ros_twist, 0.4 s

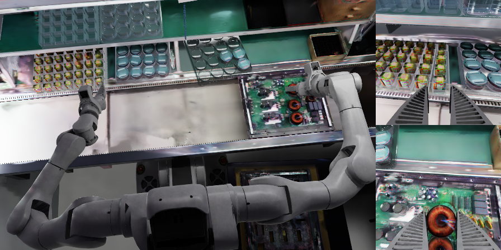R 503 -547 65, 41 6 -91, 9 -100 -3, 57. L 585 345 86, 81 6 -58, 9 -100 2, 43. Camera -28 -30 1252, 32 -2 -95, -10 -100 -2

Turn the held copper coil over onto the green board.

right_twist: {linear: {x: 0.002, y: -0.002, z: -0.003}, angular: {x: -0.03, y: 0.00, z: -0.01}}
right_gripper: {position: 0.051}
left_twist: {linear: {x: 0.007, y: 0.000, z: -0.006}, angular: {x: 0.02, y: 0.00, z: 0.01}}
left_gripper: {position: 0.043}
